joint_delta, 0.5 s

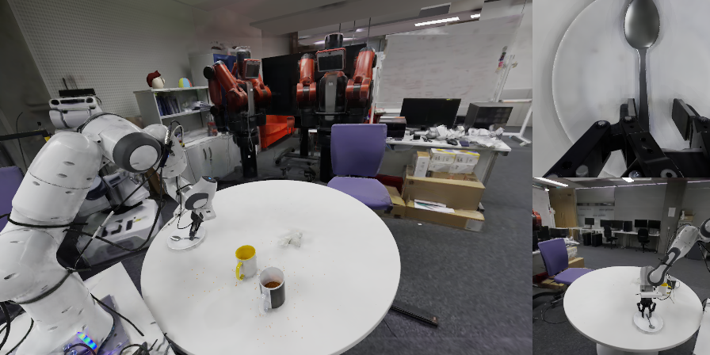R joints -17 39 33 -124 2 145 57, 459 214 18, -30 31 -90, 73 68 0, 40. Camera 127 -690 696, 64 65 -41, 68 -73 -8

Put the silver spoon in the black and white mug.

R501499499500502500498460
